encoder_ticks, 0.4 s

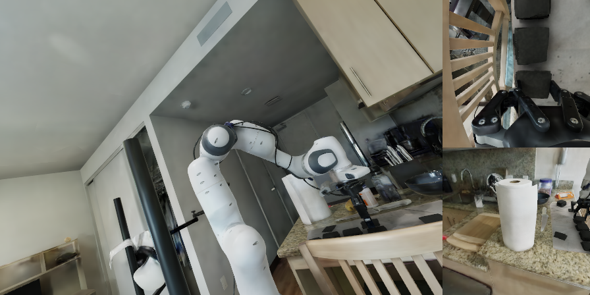R joints -9 -7 -1 -138 2 132 43, 471 -79 39, 0 2 -100, 82 57 2, 54. Camera -203 -599 346, 41 89 22, 87 -31 -38
1945,1973,2035,473,2068,3553,2533,54

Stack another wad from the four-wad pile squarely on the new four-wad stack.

1942,2001,2032,470,2053,3583,2501,43
